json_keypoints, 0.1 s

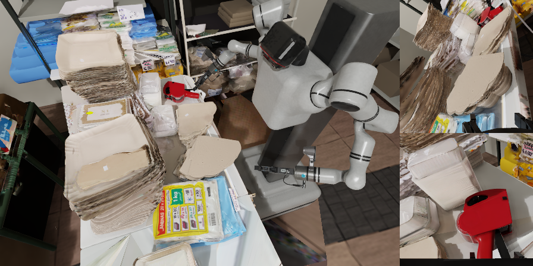R 212 -471 82, 66 -13 -74, -44 -87 -24, 66. L 128 179 136, 74 -56 -37, -55 -18 -82, 66. Camera 503 510 957, -19 -57 -80, -95 31 0
{"right": {"points": [133.0, -455.8, 171.5, 230.8, -433.8, 92.8, 193.2, -507.8, 72.0]}, "left": {"points": [39.2, 246.1, 180.2, 104.7, 170.8, 101.0, 151.5, 186.6, 170.9]}}

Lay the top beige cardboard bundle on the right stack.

{"right": {"points": [132.8, -455.9, 171.5, 230.8, -434.0, 93.0, 193.2, -508.0, 72.1]}, "left": {"points": [32.8, 232.0, 179.8, 101.0, 158.0, 101.7, 145.4, 172.8, 173.3]}}
